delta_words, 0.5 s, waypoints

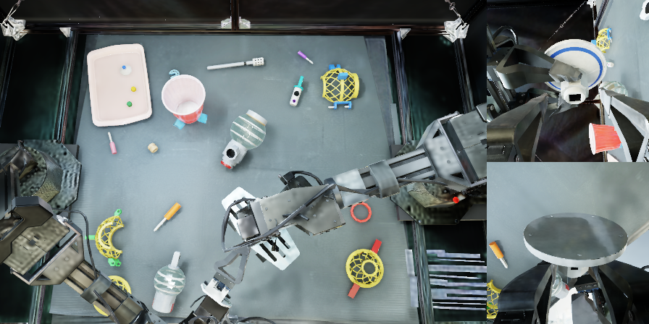R 26 754 65, -1 100 -1, 65 0 -76, 32. L 13 758 46, 61 0 79, 1 100 -1, 52. Camera 934, 1 96 27, 100 -1 0

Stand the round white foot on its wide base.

R right 0 tipaway 0 close 32 L right 11 down 2 away 16 tipaway 1 tipleft 1 close 1
